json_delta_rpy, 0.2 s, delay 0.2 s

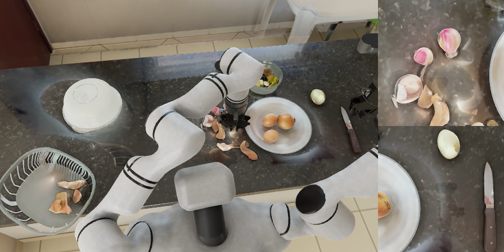R 273 -478 163, 0 -1 -100, -12 -99 1, 20. L 324 -136 78, 11 -12 -99, -26 -96 8, 13. Camera -137 69 883, 52 -7 -85, -13 -99 0

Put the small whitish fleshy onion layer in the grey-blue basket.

{"left": {"position": {"x": -3.1, "y": 23.3, "z": 12.6}, "grip": 0.00}}
